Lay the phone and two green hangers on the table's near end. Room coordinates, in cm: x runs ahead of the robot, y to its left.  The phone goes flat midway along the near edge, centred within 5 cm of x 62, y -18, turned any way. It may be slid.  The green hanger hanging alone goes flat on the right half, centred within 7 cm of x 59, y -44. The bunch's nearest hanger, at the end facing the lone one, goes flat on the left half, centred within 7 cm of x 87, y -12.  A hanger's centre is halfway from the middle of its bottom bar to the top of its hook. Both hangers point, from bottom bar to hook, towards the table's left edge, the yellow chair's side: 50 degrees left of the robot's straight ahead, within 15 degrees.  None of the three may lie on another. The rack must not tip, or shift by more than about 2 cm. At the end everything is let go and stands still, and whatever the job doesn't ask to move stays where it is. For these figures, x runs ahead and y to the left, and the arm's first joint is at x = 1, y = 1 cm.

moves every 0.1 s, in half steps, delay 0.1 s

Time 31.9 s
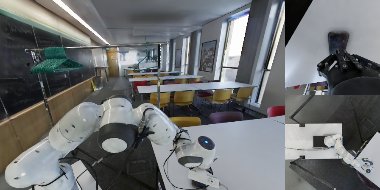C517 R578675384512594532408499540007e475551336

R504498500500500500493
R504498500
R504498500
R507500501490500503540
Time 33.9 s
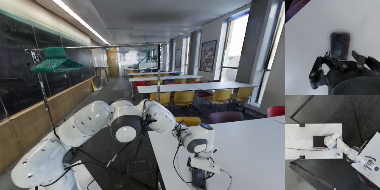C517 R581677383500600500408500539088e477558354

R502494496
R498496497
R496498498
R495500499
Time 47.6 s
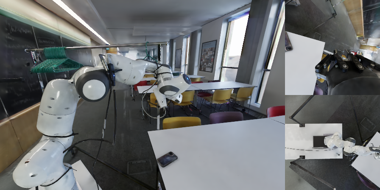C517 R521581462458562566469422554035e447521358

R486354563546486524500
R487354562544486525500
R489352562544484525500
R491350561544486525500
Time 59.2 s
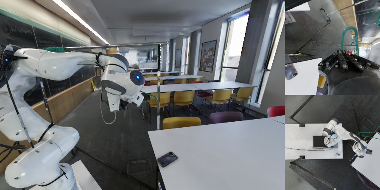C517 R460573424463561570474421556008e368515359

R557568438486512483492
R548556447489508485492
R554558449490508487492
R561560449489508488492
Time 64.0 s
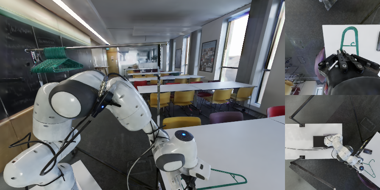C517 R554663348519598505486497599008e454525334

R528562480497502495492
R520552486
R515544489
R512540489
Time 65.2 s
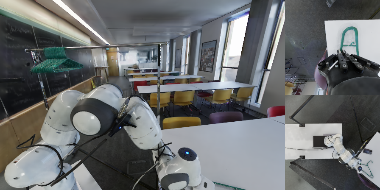C517 R557679344520598504487498599008e465535333

R503512498
R503508498
R503506498
R503506498
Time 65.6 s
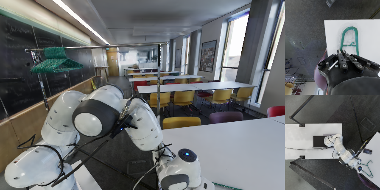C517 R558680344520598504487498599008e465536333

R501506497
R499504498
hold
hold
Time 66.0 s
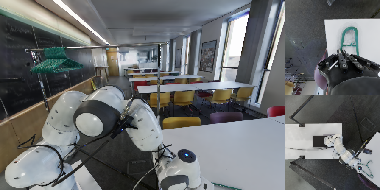C517 R558681343521598504487499599008e466537333

hold
R498498501500500500527
R498498501500500500527
R498500501500500500526
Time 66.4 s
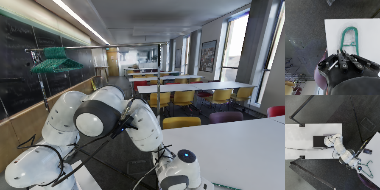C517 R558681343521598504487499599018e466537334

R497500499498500501517
R497500499498500501507
hold
hold
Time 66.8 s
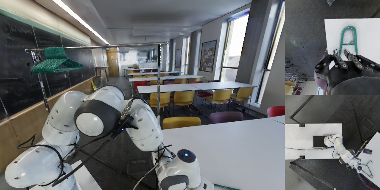C517 R558681343521598503487499599035e466537334

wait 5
R493476499
R490454499
R483418498
R471388498
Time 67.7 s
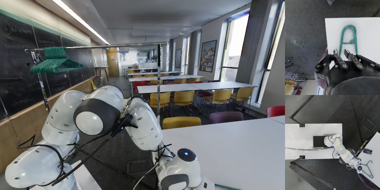C517 R559677343522597503487500599035e463534334

R461374499
R453368499
R453390499
R455412498503498505500
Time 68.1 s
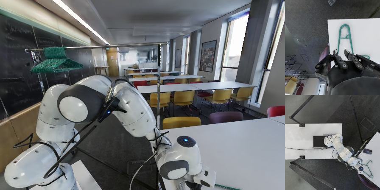C517 R557660343523597502488501599035e455525335

R462448498505496504500
R470476501505496504500
R478492501505496504500
R480500502505496504500
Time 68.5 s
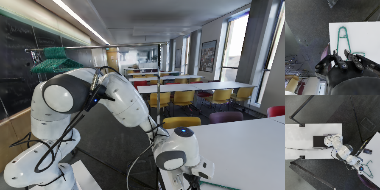C517 R555653342523597502488501599035e449520335

R485500502505496504500
R488498502
R491496500
R493494499
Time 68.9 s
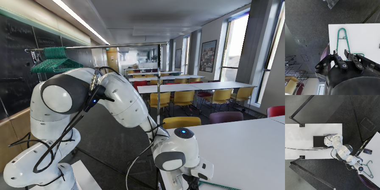C517 R553654343521598504487499599035e448520335

R496496500
R497496502
hold
hold
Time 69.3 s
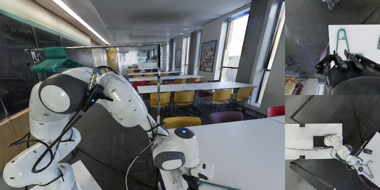C517 R553653343521598504487499599035e448520334

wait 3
R504498507e502500503
R514492533502500499500e504502511
R526480575505498497500e507502524
R542464626511496496500e509504541
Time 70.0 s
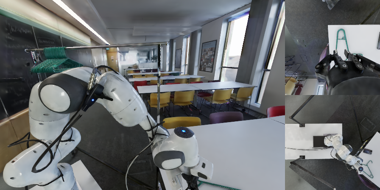C517 R553652346521598505486498599035e448520336

R553448682516494496500e511506556
R553432735521490497500e512508569
R541420783526486497500e512510581
R529442709520490498500e510510559
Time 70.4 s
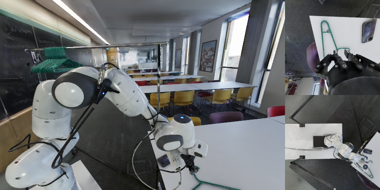C517 R559643378523596517481488597035e448520344

R511434738523488501500e507512565
R486420779530486504500e504514576
R489438720525488504500e506514559
R455420781531482506500e501516575
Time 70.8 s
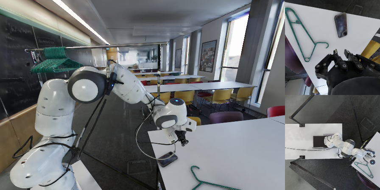C517 R556631417520593532473474593035e446520354

R409402830538476510500e494518586
R428426757529482511500e498518570
R377404805536476514500e489522582
R422442699523484512500e500520557
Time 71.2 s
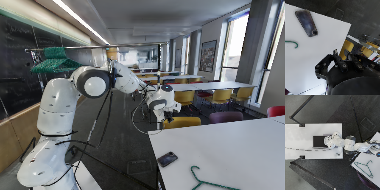C517 R539615461511586550464457583035e442520364

R361414757533476518500e489524573
R405444681524484514500e499524556
R325408747532474521500e483526574
R375438677522482515500e491524558
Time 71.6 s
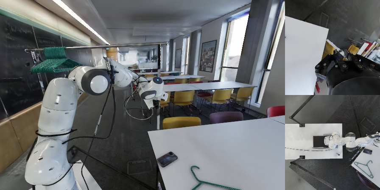C517 R516601494497578563459442570035e437520372

R288398729532470523500e475526574
R351432663523480519500e487524558
R264392699530470529500e469528571
R337430641521478520500e483526556
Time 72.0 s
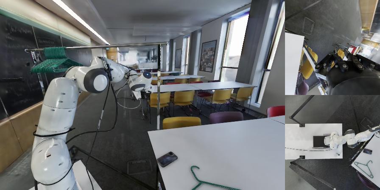C517 R483584523479566572457427553035e431521379

R246388665528468530500e464528566
R324426616518478524500e478526554
R237386629525466532500e459528562
R321426590516476523500e474528552
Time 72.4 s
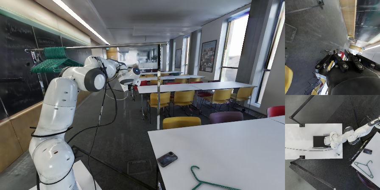C517 R444566541458552575460416536035e424521385

R242386592521466532500e456528557
R179356575525458541500e441530559
R252390558519468533500e455528554
R226378536519464533500e445528552
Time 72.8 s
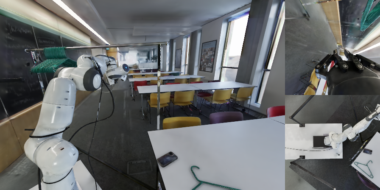C517 R397543550435532568470406516035e416522389

R221372511517460538500e441530550
R304408511511472531500e459530544
R297406496510470529500e453530543
R307408481510470529500e454530540
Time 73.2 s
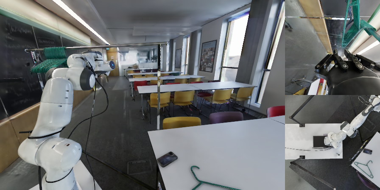C517 R358522546418515556484401503035e407522391

R311406472508468530500e453530538
R341424475506474527500e458528535
R397458492503484517500e470528533
R454494512499492510500e484526532
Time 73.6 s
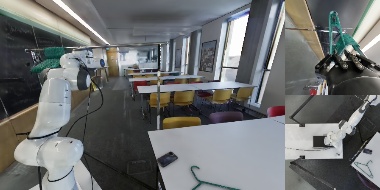C517 R329505537409500542498400495035e401523392

R493516527497498506500
R511526535496502505500
R514528536
R512528533
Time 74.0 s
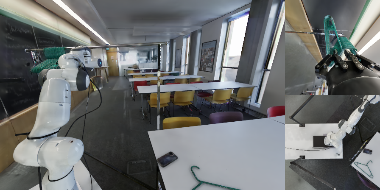C517 R327503536409498541500400495035e399524393

R511528531
R507524528
R502516520
R497506511
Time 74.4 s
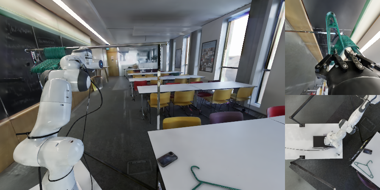C517 R329507540409498542500400496035e400525395

R495498503
R497496499
R501496497
hold
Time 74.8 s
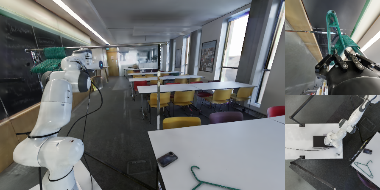C517 R328507540409497541501400495035e399527397

R503502498
R503502498
hold
hold
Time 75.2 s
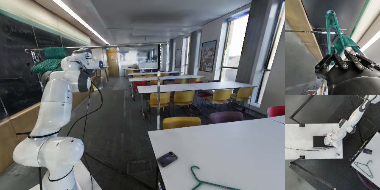C517 R328507541409497541501400496035e399526397

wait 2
R483516491
R468530484499498498500
R444546474
R431554468501498497500
R431552468
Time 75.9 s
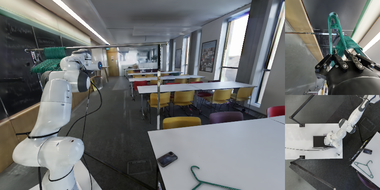C517 R322512539408499540500400498035e398526396

R428552467503500498500
R434548469
R440544472503500498500
R458532478
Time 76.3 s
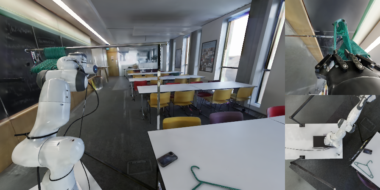C517 R312519535408500538500400498035e395525394

R463522487
R465512495
R465508499
R466506501
